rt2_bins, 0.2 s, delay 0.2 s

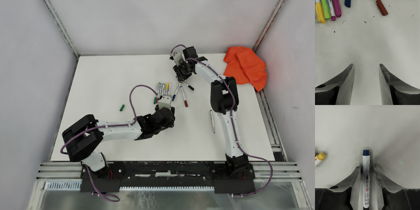R 544 -94 18, 41 41 -82, 70 -72 -1, 22. L 252 -21 82, 74 -39 -55, -33 -92 22, 34. Camera -165 10 949, 49 3 -87, 1 -100 -3

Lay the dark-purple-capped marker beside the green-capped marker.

0 128 128 128 129 128 128 255 128 128 128 128 128 128 155
